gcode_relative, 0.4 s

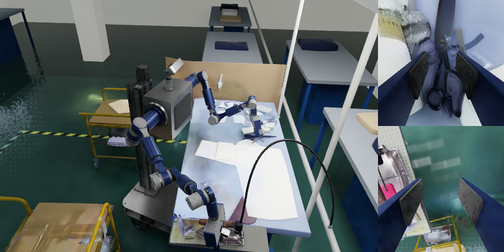R 631 -620 177, 17 2 -98, 12 -99 0, 47. L 533 456 34, 21 12 -97, 51 -86 0, 37. Base. Head 6 52. Camera 829 -1323 1284, -36 74 -56, 90 44 0

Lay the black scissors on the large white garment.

T1 G91 G1 X0.0 Y0.0 Z0.0 A0.0 B0.0 C0.0 S46.4
T2 G91 G1 X1.7 Y-0.4 Z-6.3 A0.1 B0.0 C0.0 S37.9
